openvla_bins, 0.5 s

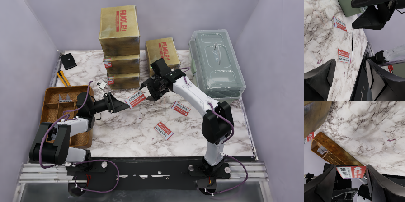R -33 -43 948, -43 14 89, 55 82 14, 52. L -132 20 928, 91 -33 27, 27 -3 -96, 54. Camera 982, 1 -46 -89

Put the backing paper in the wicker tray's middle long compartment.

128 128 128 128 128 128 143 128 128 128 128 128 128 167
